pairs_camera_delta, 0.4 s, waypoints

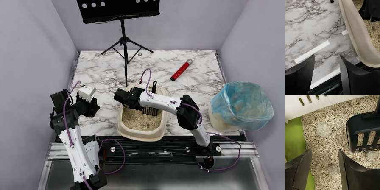R -38 49 955, 12 -13 98, 93 37 -7, 52. L -245 49 791, 38 -36 85, 89 40 -23, 47. Camera 950, 0 -48 -88

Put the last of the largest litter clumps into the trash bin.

R: position x=+4 y=-4 z=+39 rotation rx=+1.5 ry=+2.5 rz=-0.9 grip=+1 | L: position x=+0 y=+0 z=+0 grip=+1
